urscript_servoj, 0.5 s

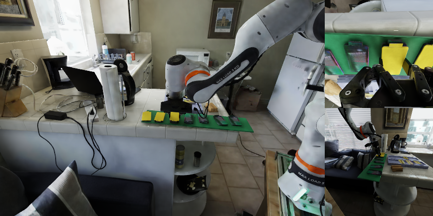R joints 17 10 -7 -122 -29 134 93, 588 42 35, 18 -34 -92, 89 46 1, 48. Camera 225 698 460, 50 -74 -45, -83 -56 1
servoj([0.3036, 0.1670, -0.1210, -2.1374, -0.5134, 2.3473, 1.6252])
rq_move(116)

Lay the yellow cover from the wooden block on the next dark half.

servoj([0.2985, 0.1674, -0.1170, -2.1374, -0.5128, 2.3482, 1.6252])
rq_move(73)
